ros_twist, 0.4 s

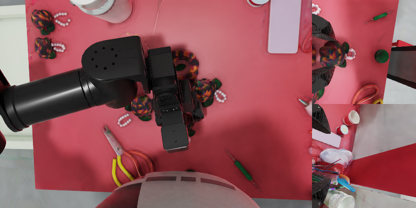R 264 -351 255, 79 18 -59, 23 -97 0, 92. L 113 10 41, -54 -10 -84, -19 98 0, 52. Camera 282 -24 870, -15 12 -98, -1 -99 -12

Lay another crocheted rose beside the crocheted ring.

right_twist: {linear: {x: 0.000, y: 0.000, z: 0.000}, angular: {x: 0.00, y: 0.00, z: 0.00}}
right_gripper: {position: 0.092}
left_twist: {linear: {x: 0.005, y: 0.000, z: -0.057}, angular: {x: 0.00, y: 0.00, z: 0.00}}
left_gripper: {position: 0.032}
